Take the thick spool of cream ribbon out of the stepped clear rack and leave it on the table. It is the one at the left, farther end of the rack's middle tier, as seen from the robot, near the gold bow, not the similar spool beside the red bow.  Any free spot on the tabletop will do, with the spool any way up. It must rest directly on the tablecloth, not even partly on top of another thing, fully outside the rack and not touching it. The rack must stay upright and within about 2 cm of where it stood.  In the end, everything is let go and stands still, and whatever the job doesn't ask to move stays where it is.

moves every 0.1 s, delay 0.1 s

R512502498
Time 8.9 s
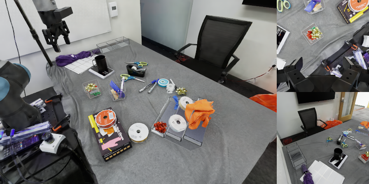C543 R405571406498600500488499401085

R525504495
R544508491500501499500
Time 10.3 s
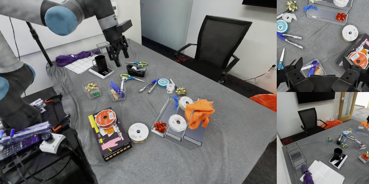C543 R480588393525596488466497406085

R569525486496508491500
R568526486497508491500
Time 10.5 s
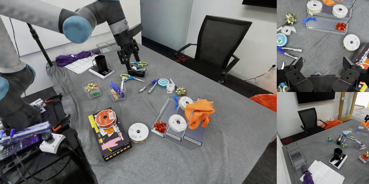C543 R493592391530594484461497408085

R568527486497507491500
R566529485497507493500
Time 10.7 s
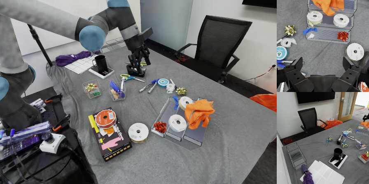C543 R506596388535592481456498410085

R566531485497506493500
R564535485498506494500
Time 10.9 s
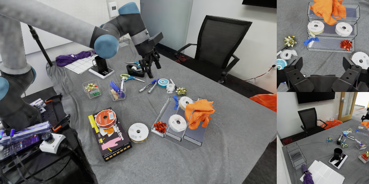C543 R518601386539589478453499412085

R563537485498505495500
R555538485499503498500
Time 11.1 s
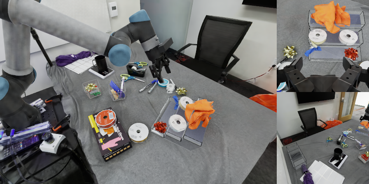C543 R530607384542587475450500414085

R547537486
R531532488
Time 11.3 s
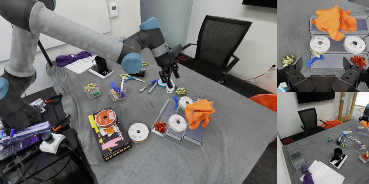C543 R540614381543587474448500414085

R521527491
R509516494
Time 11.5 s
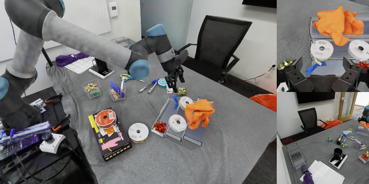C543 R546619379543587474448500415085

R504508497
R499503499
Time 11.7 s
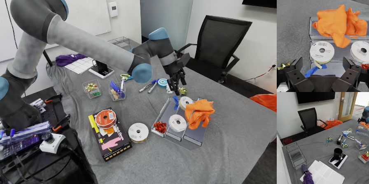C543 R548621378543587474448500415085

R499503499
R499502499
R499502500
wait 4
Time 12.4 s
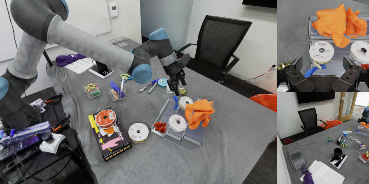C543 R548622378543587474448500415085

R506510498
R512518495
R517527493
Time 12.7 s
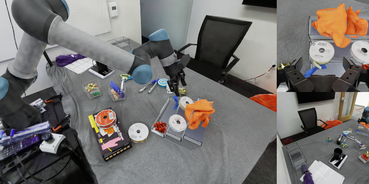C543 R549624378542587474448500415085

R518529492
R516527492
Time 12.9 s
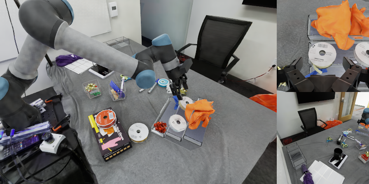C543 R552629377542587474448500415085

R514522492
R510515494
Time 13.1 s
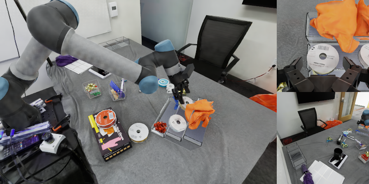C543 R554634375542587474448500415085

R509512495
R507508496
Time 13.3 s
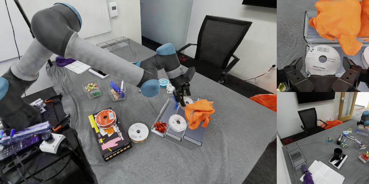C543 R556638374542587474448500415085

R506507496
R504503498
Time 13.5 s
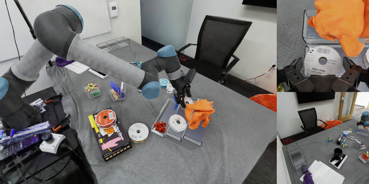C543 R557639374542587474448499415085

R503500499
R502497499
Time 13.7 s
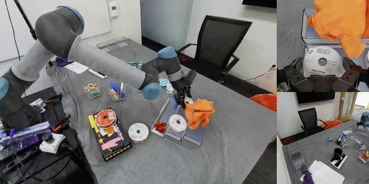C543 R557640373542587474448500415085

R502498499
R502498500
R501498500
R501498500
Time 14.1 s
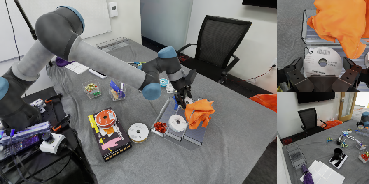C543 R558640373542587474448500415085

hold
hold
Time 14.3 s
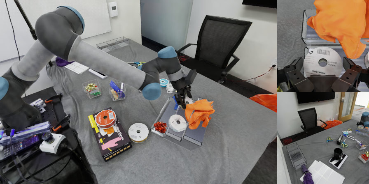C543 R558640373542587474448500415085

hold
hold
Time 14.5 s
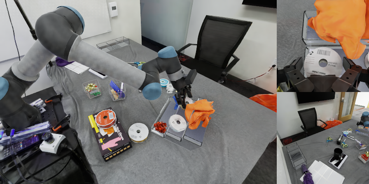C543 R558640373542587474448500415085

R500500500500500500460
R500500500500500500460
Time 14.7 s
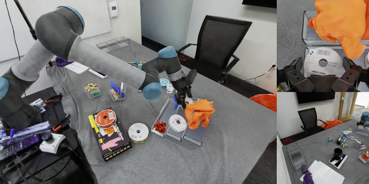C543 R558640373542587474448500415085

R500499500500500500460
R500500500500500500460
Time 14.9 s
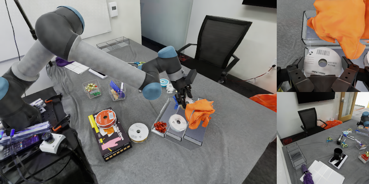C543 R558640373542587474448500415078

R500500500500500500460
R500500500500500500460
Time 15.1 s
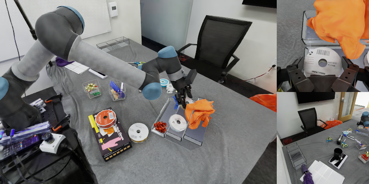C543 R558640373542587474448500415078

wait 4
R497495501
R495491502
R491483505
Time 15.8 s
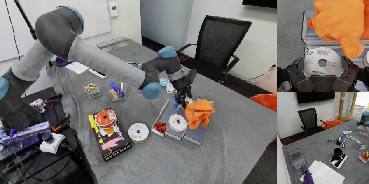C543 R557639373542587474448500415078

R489478507
R477473511
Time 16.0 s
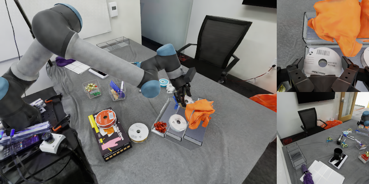C543 R556636374542587474448500415078

R468473513
R453481517501500501490
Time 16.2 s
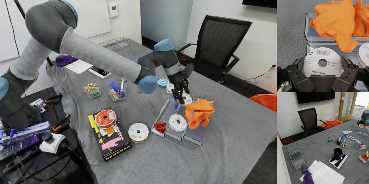C543 R551632376542587474448500415078

R446490518
R441502519502500502490
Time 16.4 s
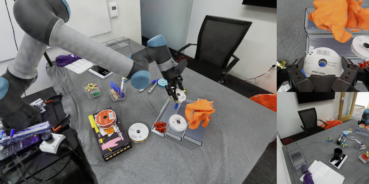C543 R543629379541587475448500415078

R443508519502500502490
R448520517502500503490
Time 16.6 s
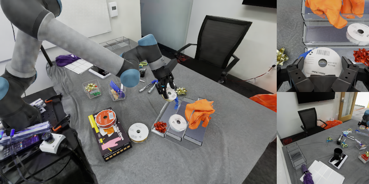C543 R532630382540588476448500415078

R451528516
R464534513501500502490
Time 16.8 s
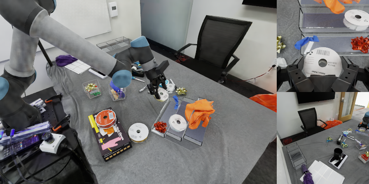C543 R522634385538589477448500415078

R474534510
R486530506
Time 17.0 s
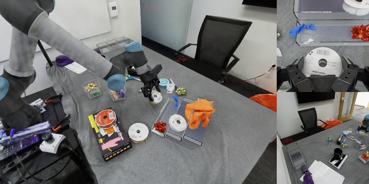C543 R516640387538590477448500415078

R490527504
R494520503
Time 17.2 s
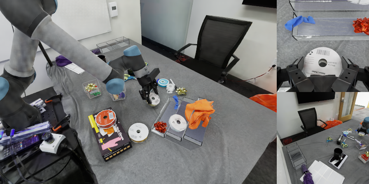C543 R514645388537590477448500415078

R495517503
R494513503
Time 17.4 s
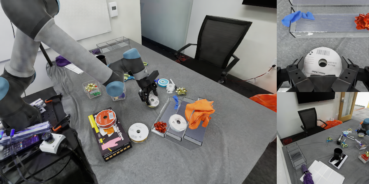C543 R513648389537590477448500415078

R493512504
R493511504
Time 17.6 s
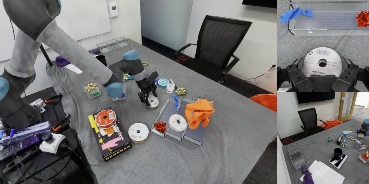C543 R512650389538590477448500415078

R492512504
R494510503
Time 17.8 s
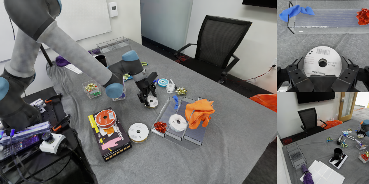C543 R511651390538590477448500415078

R495507502
R497505501
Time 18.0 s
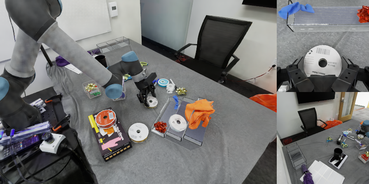C543 R511652390538590477448500415078

R497505501
R498505501
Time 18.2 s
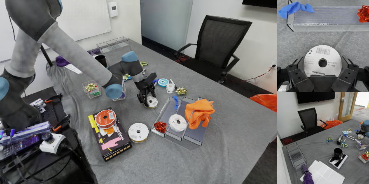C543 R510653390538590477448500415078

R498503500
R498503500
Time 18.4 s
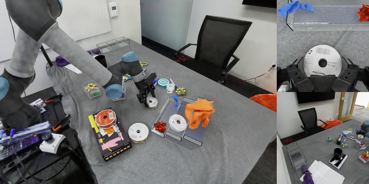C543 R510653390538590477448500415078

R498503500
R499502500
R499502500
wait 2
R499501500500500500514
R499501500500500500507
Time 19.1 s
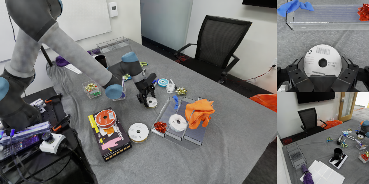C543 R510653390538590477448500415078

R499501500500500500507
hold
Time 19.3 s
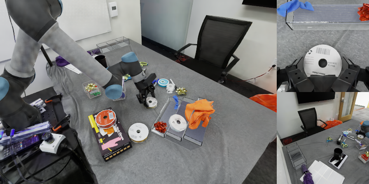C543 R510654390538590477448500415083

hold
hold
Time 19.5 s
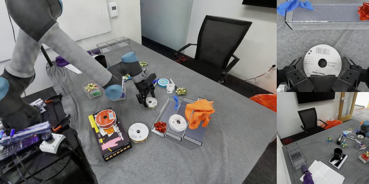C543 R510654390537590477448500415085

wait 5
R498493501
R496487503
R493476505
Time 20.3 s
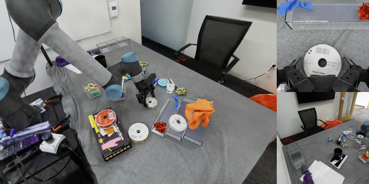C543 R509653391537590477448500415085

R492470506
R492464505
